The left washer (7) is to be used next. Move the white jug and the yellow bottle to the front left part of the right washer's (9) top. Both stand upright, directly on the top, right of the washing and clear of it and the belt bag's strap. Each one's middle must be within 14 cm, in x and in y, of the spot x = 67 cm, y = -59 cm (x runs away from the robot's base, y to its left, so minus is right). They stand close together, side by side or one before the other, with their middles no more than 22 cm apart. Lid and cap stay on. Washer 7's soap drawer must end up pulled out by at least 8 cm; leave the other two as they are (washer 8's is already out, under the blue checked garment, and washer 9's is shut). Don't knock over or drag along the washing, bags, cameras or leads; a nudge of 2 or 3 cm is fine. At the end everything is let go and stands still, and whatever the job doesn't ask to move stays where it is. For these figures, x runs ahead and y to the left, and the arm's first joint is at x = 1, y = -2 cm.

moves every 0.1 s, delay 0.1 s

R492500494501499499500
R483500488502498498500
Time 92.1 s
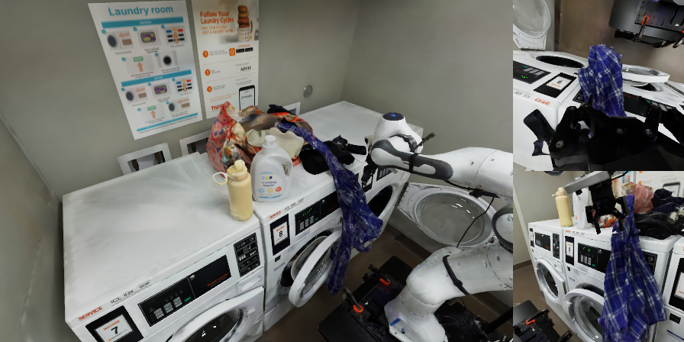C536 R629677472507598517435517426088e666606348

R472500479503497497500
R465499472504496497500
R463498467505496496500
R464497465506496496500
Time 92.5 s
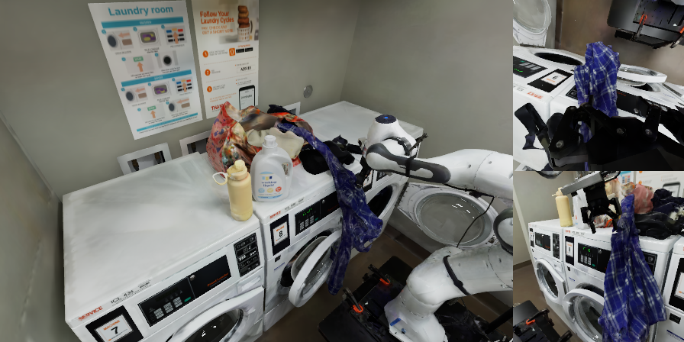C536 R619677467508598519439520423088e666607346

R466497465506497496500
R467498465506497496500
R468498466506497496500
R468499466506497495500
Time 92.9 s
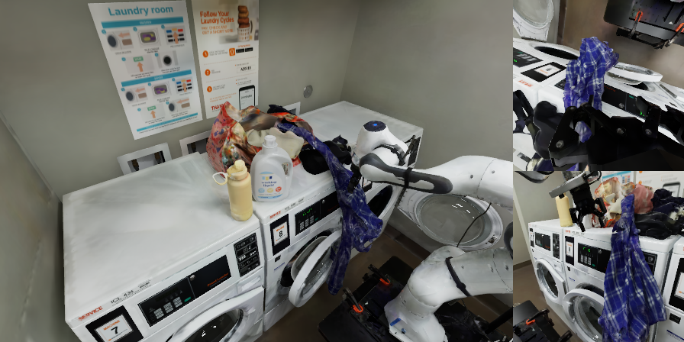C536 R607677458510597524444526422088e667608342

R469498466506497495500
R469498466506497495500
R469498466506497495500
R470498467505497495500
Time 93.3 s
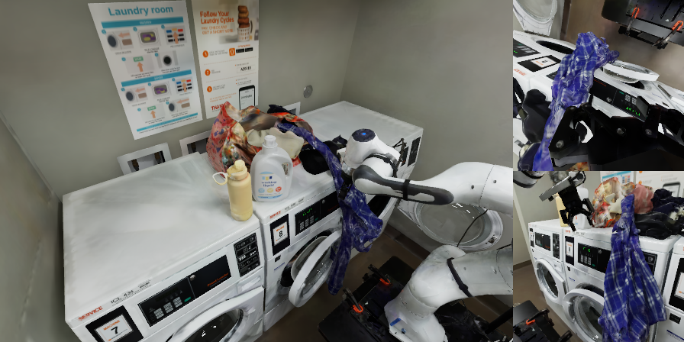C536 R595676449512595529449532420088e667608340

R470498468505497495500
R470497468505497495500
R469497469506497495500
R468496470506497495500
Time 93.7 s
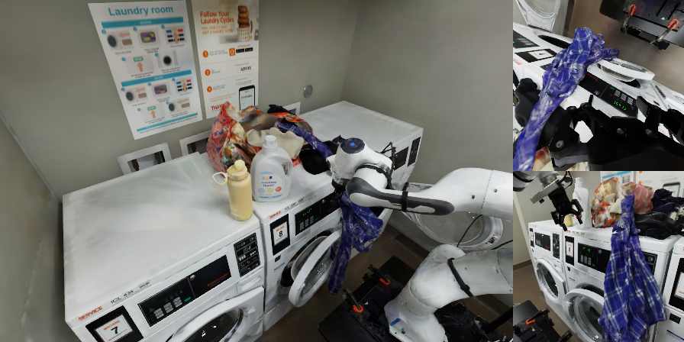C536 R584677439514593534454537419088e666608339

R467496471506497494500
R466496472505497494500
R464497474505498494500
R462498474505498494500
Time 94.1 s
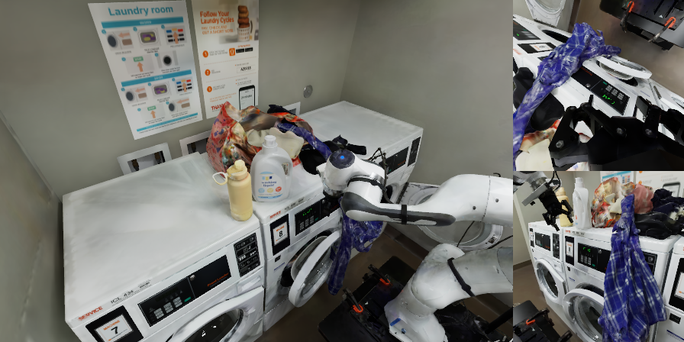C536 R574677429516590540459543419088e664608339

R462499475505498494500
R462505476506498494500
R462510477507498494500
R463514478508498495500
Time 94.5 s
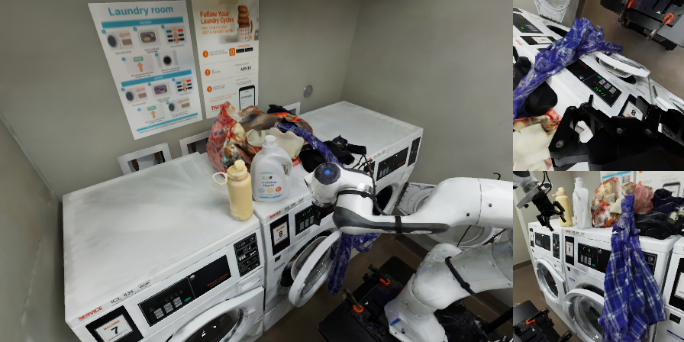C536 R562678421518587546465549420088e659607341

R466521480509498495500
R467525482509498495500
R468529483510498495500
R468532485510498496500
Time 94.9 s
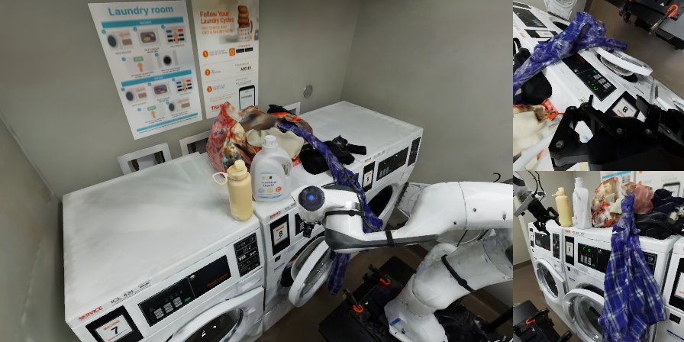C536 R554686414520582554470558424088e652606345

R467534486510498497500
R468534487510498497500
R467535487510498497500
R467535487510498497500
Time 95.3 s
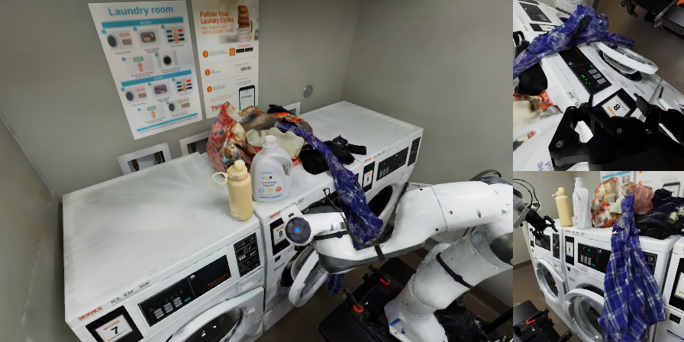C536 R545696409521575563476567430088e643605352

R468535487510499497500
R468535487510499497500
R468536486510499497500
R467537485510499497500
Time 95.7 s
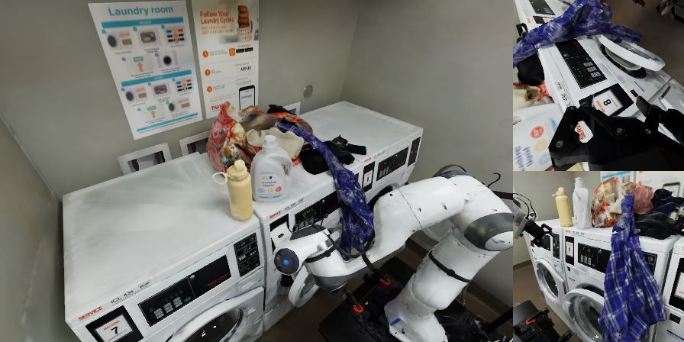C536 R538707405520567572480575436088e630608362

R467538484510498497500
R466538484510498497500
R467538484511498497500
R467538486512496498500
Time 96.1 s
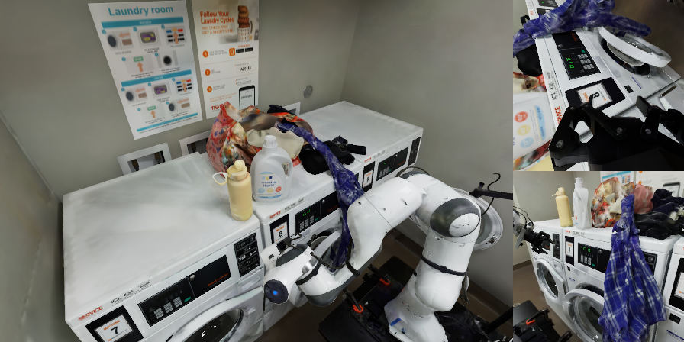C536 R530718400519558579485581443088e614614372

R467539487514495498500
R468538488515494499500
R468538490516491500500
R468537491518488501500
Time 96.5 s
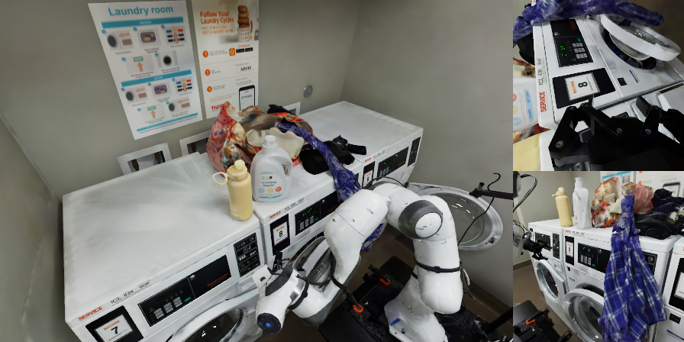C536 R521730395512547587491588453088e600625374

R471533494519485502500
R474530496520483503500
R477526497519482503500
R480522499519481504500
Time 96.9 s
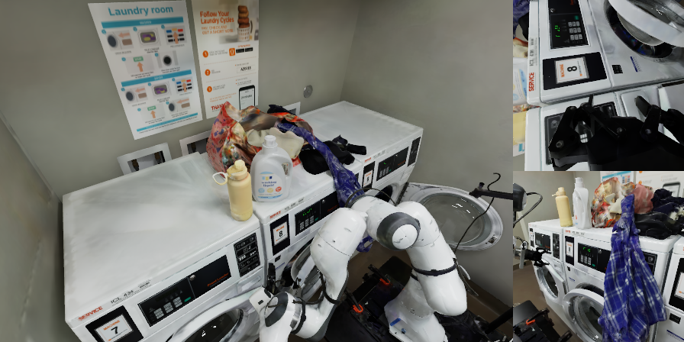C536 R513741393495532595497595468088e589635372

R482520499519480504500
R484519499520479505500
R484519499520479505500
R485519498519479505500
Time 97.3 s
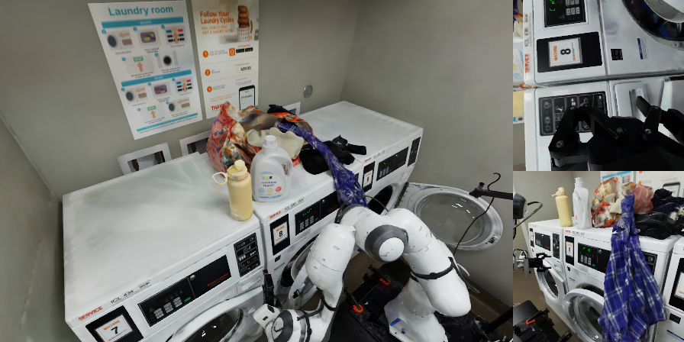C536 R507749393474515596499599485088e583643368

R489512498514485504500
R490510497513486504500
R490506497512487504500
R490505497511487504500
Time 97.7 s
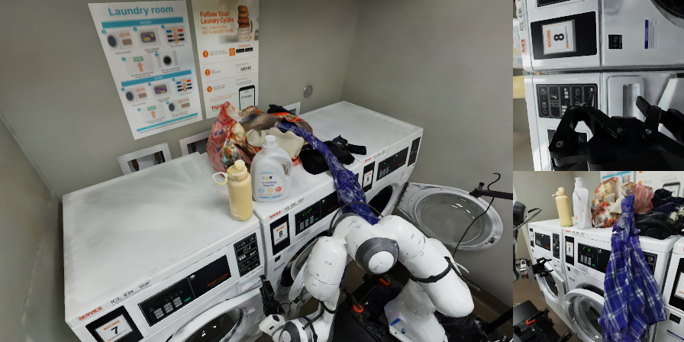C536 R504755392460502591498600497088e579650365

R494503498509490504500
R495503498508491503500
R495501498507492503500
R495501497507492503500
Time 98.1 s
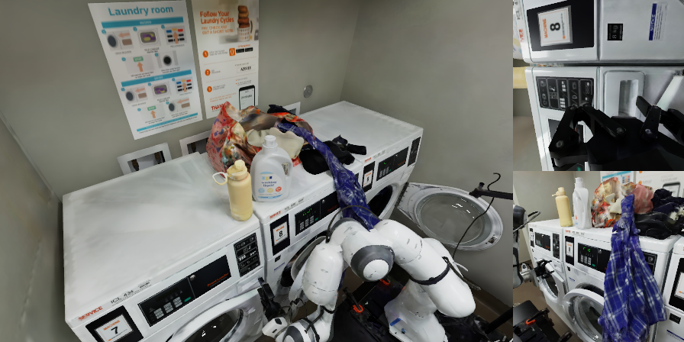C536 R501758392452495587497600503088e577654364

R495501497507492504500
R496501497507492504500
R496502497507492503500
R497500498505494503500
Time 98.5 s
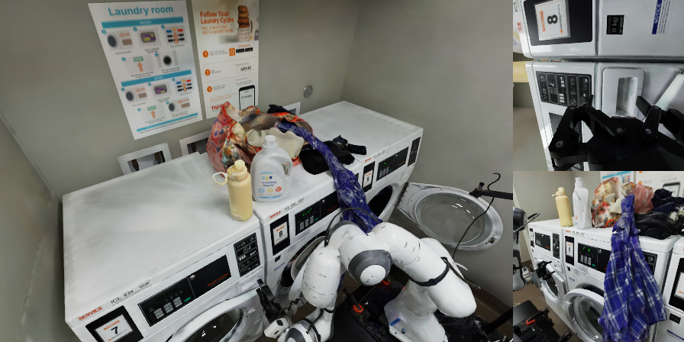C536 R500760392446490584495600508088e576657362

R498498498504496503500
R499495498503498503500
R498494498502498503500
R498494498502498502500
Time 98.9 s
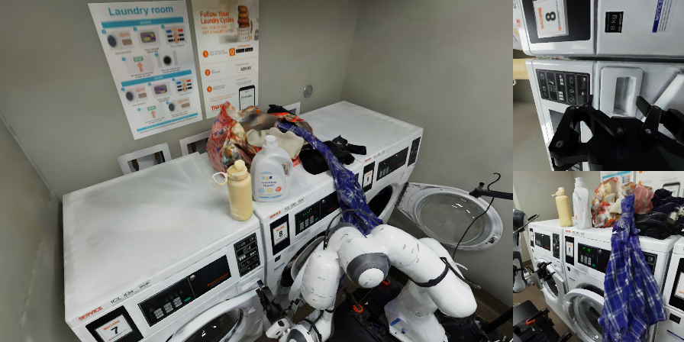C536 R500761392444489582494599510088e575658362

R498494498502498502500
R499495499
R500497499
hold
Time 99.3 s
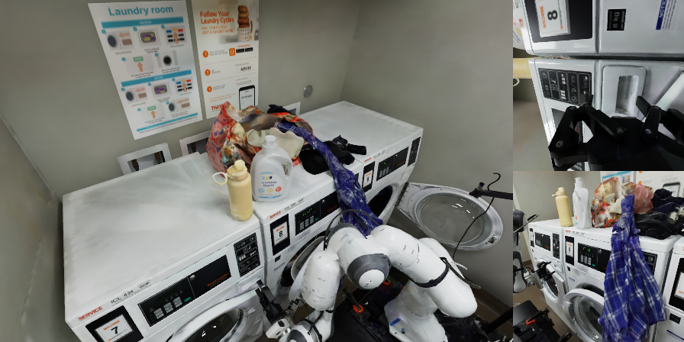C536 R499759391443486581493599511088e575658361

hold
hold
hold
R499499504500500500469
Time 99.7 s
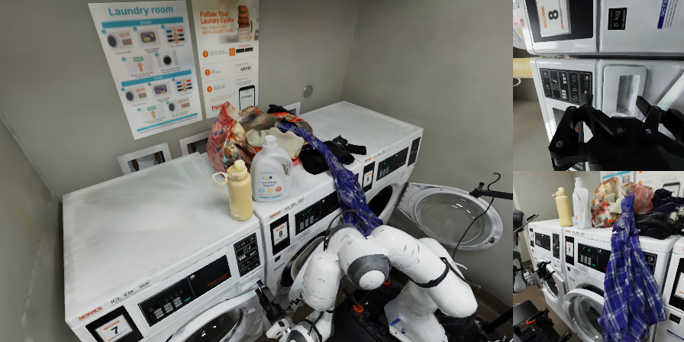C536 R499759391443486581492599512088e575658361

R496497507500500500469
R493496511500500500473
R491496513499501500483
R491496513499501500493
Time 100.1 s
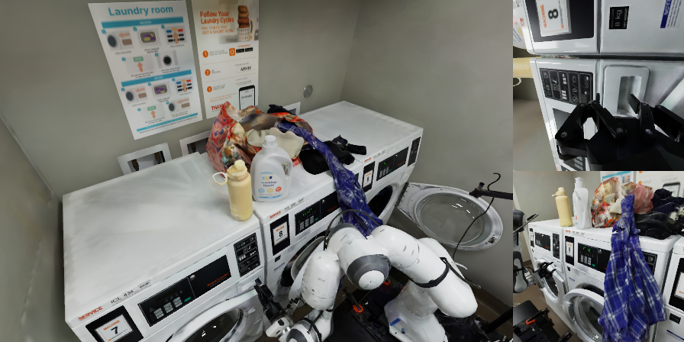C536 R498758393443484581491599513057e575658361

R490498512
R491499511
R491501511497501498500
R491502511497501498500
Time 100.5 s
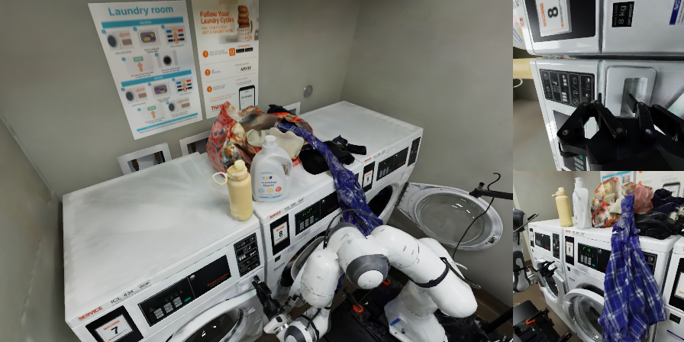C536 R497757396443483581490599514056e575658362

R491502511497501498500
R492502509497500498500
R493502507497500497500
R494502505497501497500
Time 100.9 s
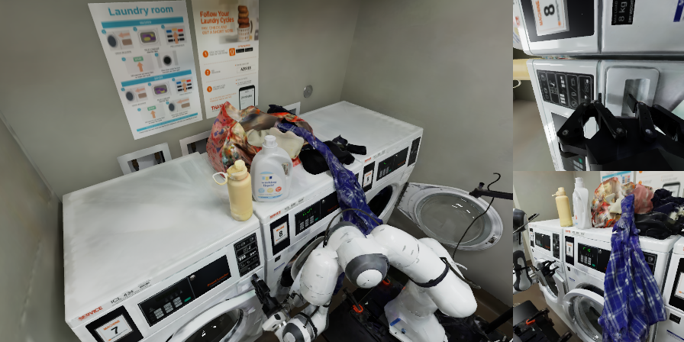C536 R495757398443483581490599514056e575658363

R495502504497501497500
R495501504498501497460
R496501504498501497460
R497500504498501498460
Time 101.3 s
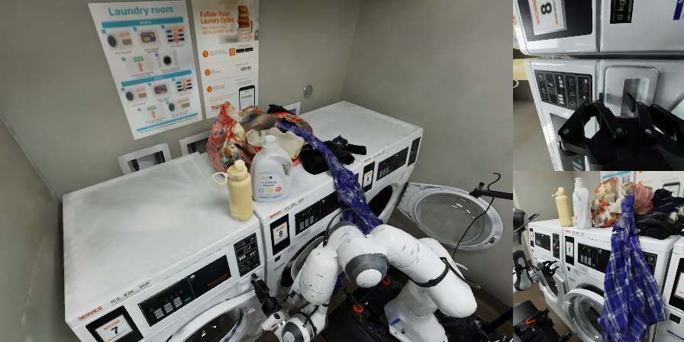C536 R495758398443484581490599512042e575658363

R498500503499501498460
R499502503499501498463
R499502503499501498463
R499502503499501498463
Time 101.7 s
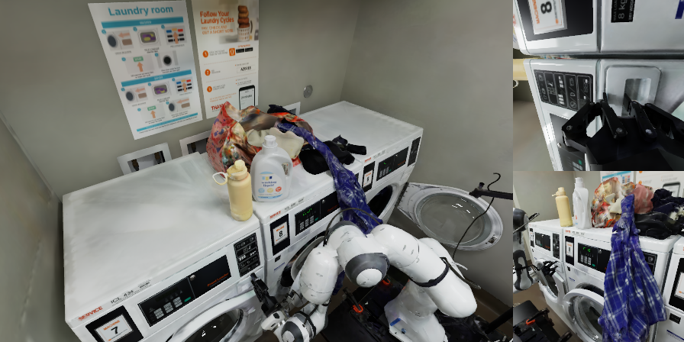C536 R495757398443484581490599513037e575658363

R499502503
R499502503
R499502503
R499502503
R499502503
R499502503
R499502503
R499502503
R499502503
R499502503
R499502503
R499502503
R501502499
R504502495
R511502484
R518502473
R526502460
R532502453
R530502455
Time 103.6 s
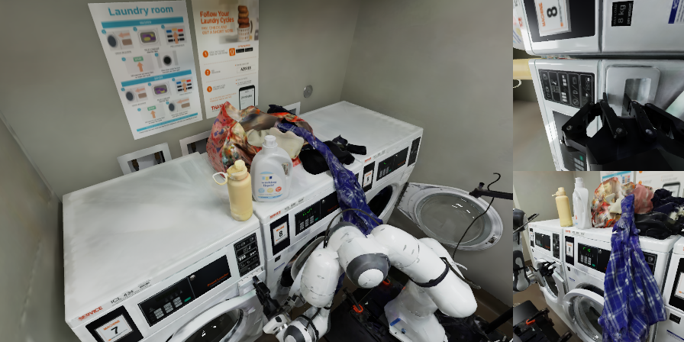C536 R499757392444484582491599513037e575658361

R527502459
R523502465
R520502470
R517502474
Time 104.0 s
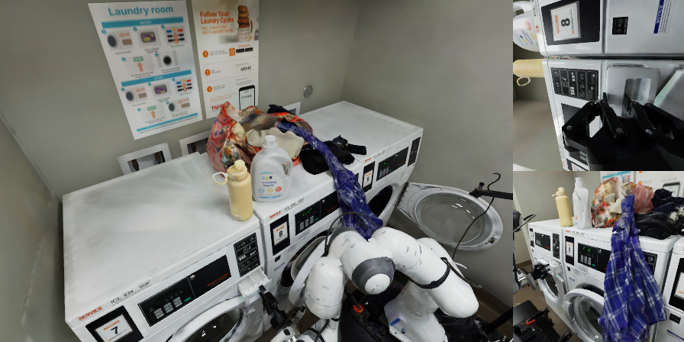C536 R505757383444484582491599513037e576657357

R515502478
R513502480
R512502482
R512502482
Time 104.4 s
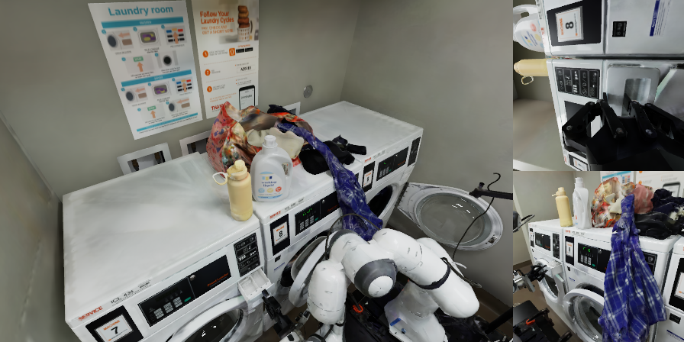C536 R507757379444484581491599513037e576657355

R512502482
R512502482
R511502483
R510502485
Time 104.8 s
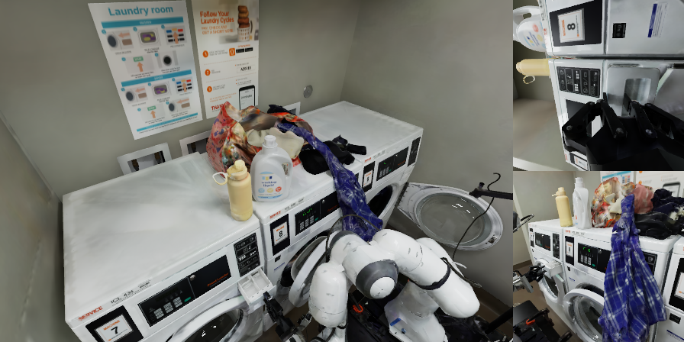C536 R509757377444485581491599513037e576657354

R508502488
R507502489
R507502490
R507502490
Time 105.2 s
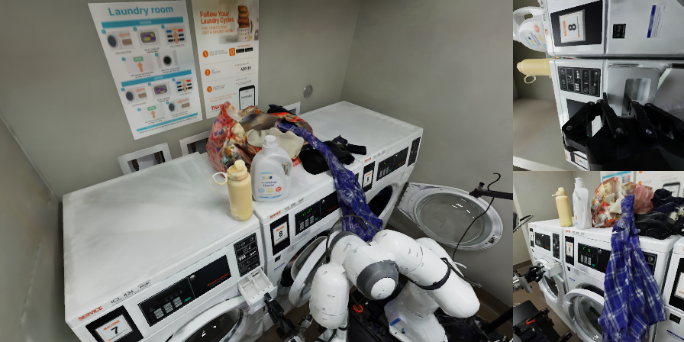C536 R510757376444485581491599512037e576657353

R506502491
R504502494
R502502497
R500502500
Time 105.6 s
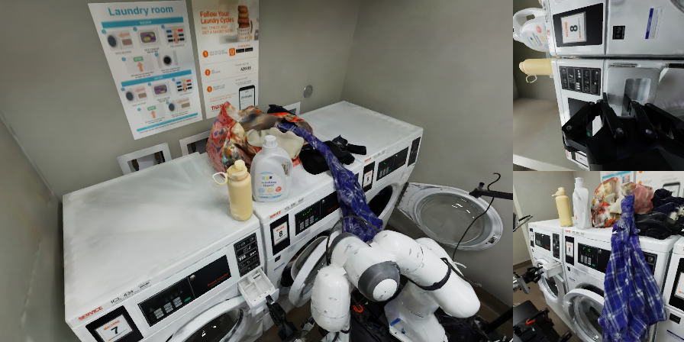C536 R511757374444485581491599512037e576657352

R499502501
R499502502
R499502502499500499519
R499502502499500499519
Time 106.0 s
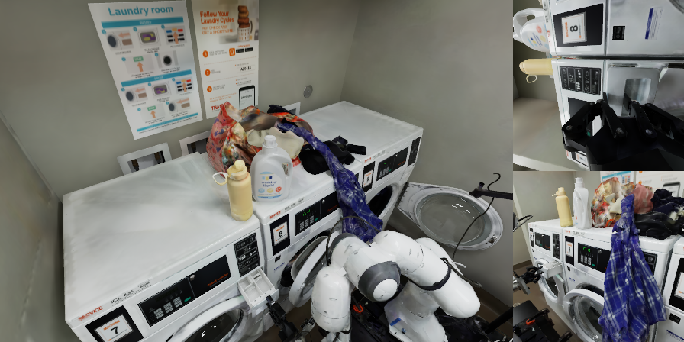C536 R511757374444485581491599512037e576657352

R499502502499500499519
R499500504500500500511
R499498506
R498498506
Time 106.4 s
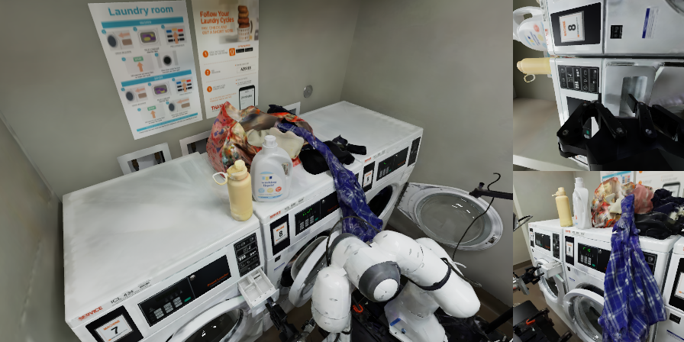C536 R512758372443487581492599511057e576657352

R498498506
R498498505
R498498503
R498498501
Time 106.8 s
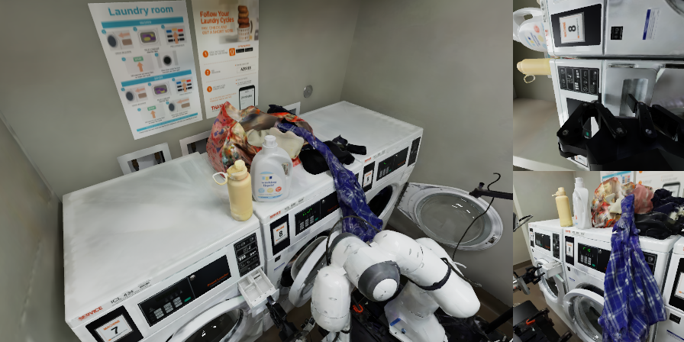C536 R512758374444486582492599511057e576657352

R498498499
R498498499
R498499499
R498499499
hold
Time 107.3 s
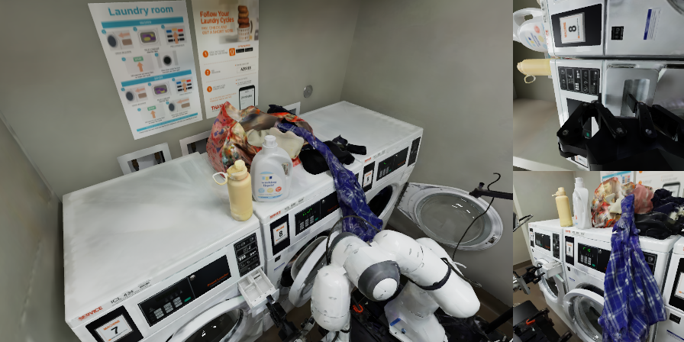C536 R511758374444486581492599511057e576657352

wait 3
R507499493499500499500
R513497487498501499500
R520484492493502496511
R527472499487503493511
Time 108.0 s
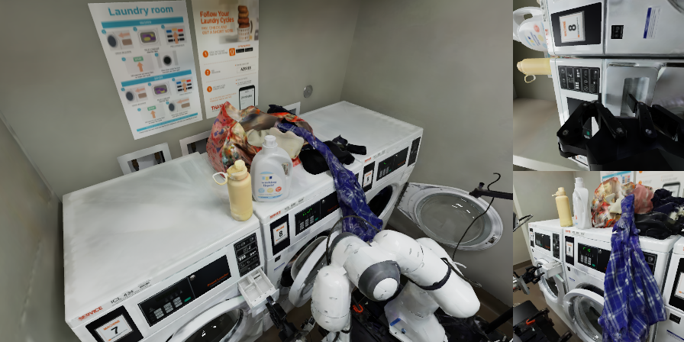C536 R512758372443488581493599510060e578653353

R531457511481505491519
R534445521478506489511
R533437529476506490515
R532434532476506491507
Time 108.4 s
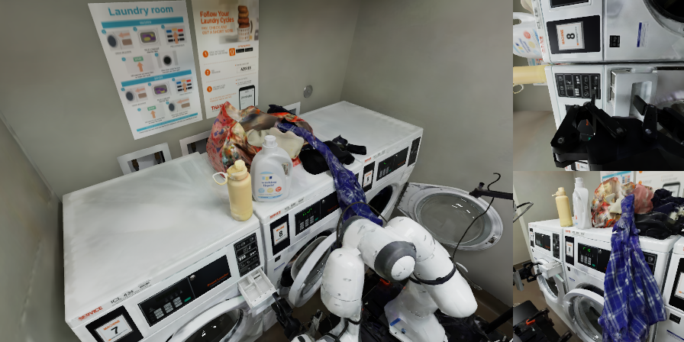C536 R518748375448510585502599489081e590635359

R528434534476506494508
R524436534476507497500
R519438534477508500500
R515440533477509502500
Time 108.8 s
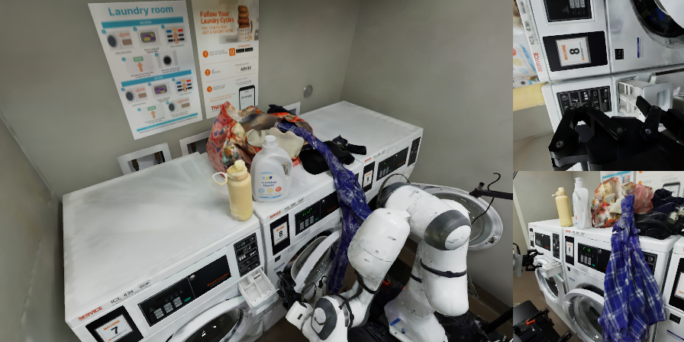C536 R522731385455536582505592462088e615614362

R511441532477509503500
R509443532477509503500
R507444533477510503500
R506446533476510503500
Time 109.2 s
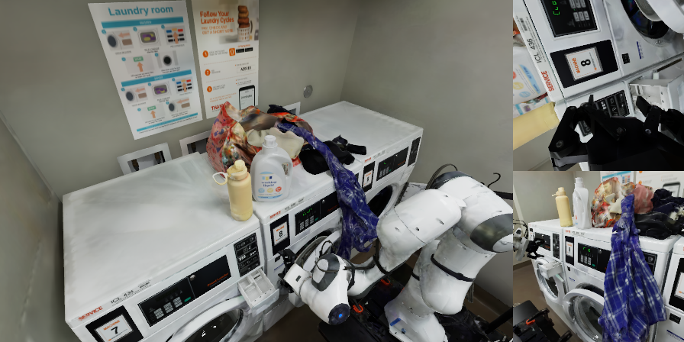C536 R523715395462555574499580440088e638606357

R505447532476510504500
R502447532476510505500
R500443533477509507500
R499441534477509508500
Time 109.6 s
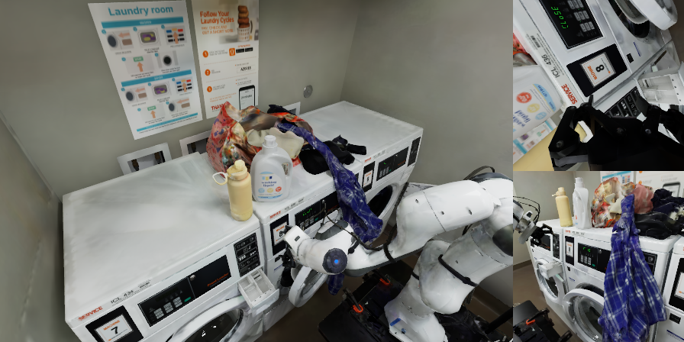C536 R524699406466571562488562423088e652604354

R500438534479508512500
R501437533482507514500
R502436530486505518500
R503437528489505520500
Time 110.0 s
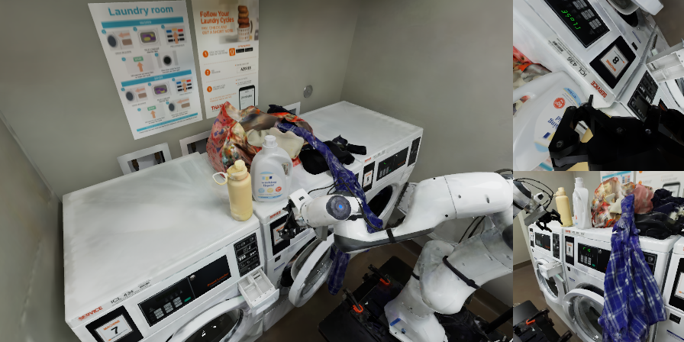C536 R524679418459576551473544414088e660605353

R504439525492504522500
R505441524495504523500
R506444522497504524500
R507447521498504524500
